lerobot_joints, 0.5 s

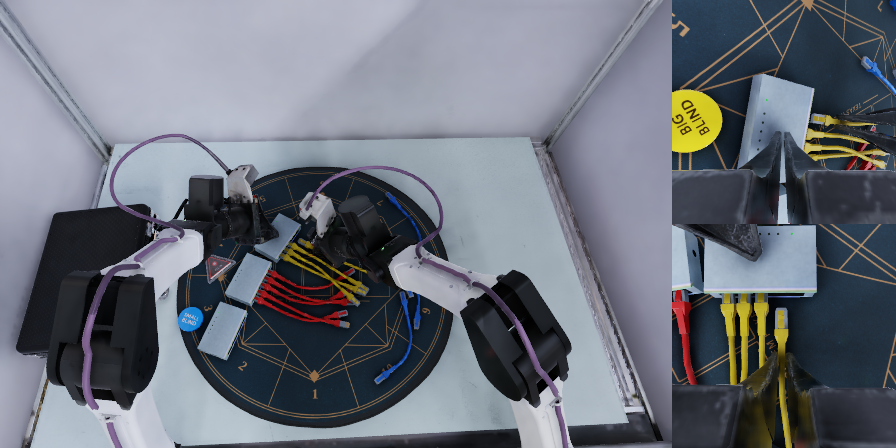R joints 36 131 88 3 -19 -14, 437 71 29, 40 70 -59, 87 -50 -1, 6. L joints -6 119 74 -4 31 -11, 467 169 45, 52 -57 -64, -26 -82 51, 0. Camera 63 48 837, 47 -2 -88, 0 -100 2
{"right_j1.pos": 35.9, "right_j2.pos": 130.9, "right_j3.pos": 87.9, "right_j4.pos": 3.4, "right_j5.pos": -19.5, "right_j6.pos": -14.3, "right_grip.pos": 7, "left_j1.pos": -5.8, "left_j2.pos": 118.7, "left_j3.pos": 73.6, "left_j4.pos": -4.1, "left_j5.pos": 30.6, "left_j6.pos": -10.6, "left_grip.pos": 0}

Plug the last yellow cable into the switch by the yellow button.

{"right_j1.pos": 36.4, "right_j2.pos": 131.4, "right_j3.pos": 88.8, "right_j4.pos": 3.7, "right_j5.pos": -19.1, "right_j6.pos": -13.9, "right_grip.pos": 0, "left_j1.pos": -5.8, "left_j2.pos": 120.0, "left_j3.pos": 73.0, "left_j4.pos": -8.4, "left_j5.pos": 29.2, "left_j6.pos": -9.9, "left_grip.pos": 0}
